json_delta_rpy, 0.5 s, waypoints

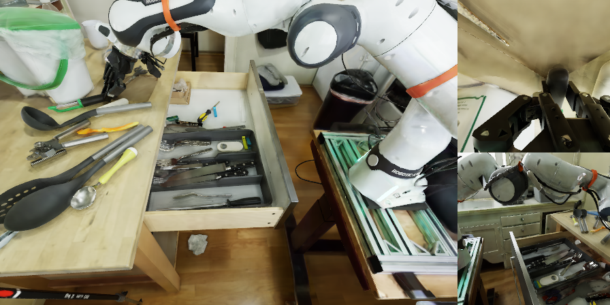R 885 -208 20, 57 25 -78, -54 83 -12, 27. Camera 486 372 419, -3 -66 -75, -100 -2 5

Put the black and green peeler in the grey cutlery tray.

{"arm": {"position": {"x": -8.4, "y": 1.5, "z": 75.6}, "rotation": {"roll": 0.2, "pitch": 0.1, "yaw": -0.2}, "grip": 0.00}}
